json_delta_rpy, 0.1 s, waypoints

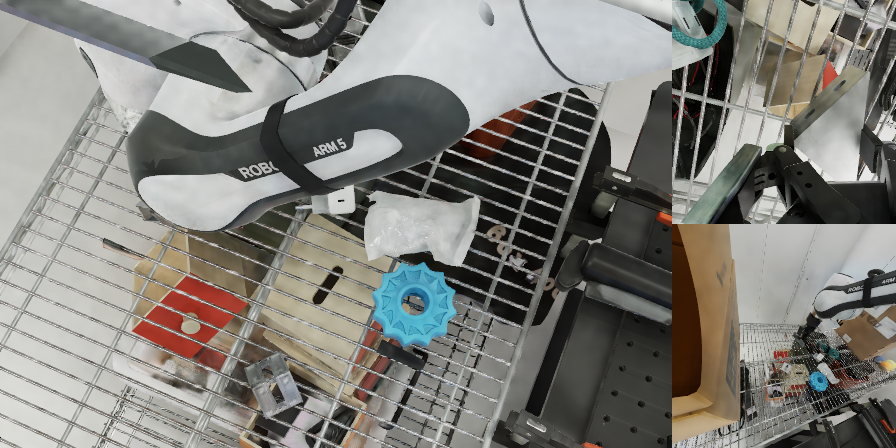R 740 62 43, -1 2 -100, -36 93 3, 54. Camera 446 332 845, 17 -34 -92, -90 -44 0

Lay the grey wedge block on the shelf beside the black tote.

{"arm": {"position": {"x": 5.7, "y": -1.2, "z": -6.2}, "rotation": {"roll": -1.0, "pitch": -1.1, "yaw": -0.8}, "grip": 0.16}}
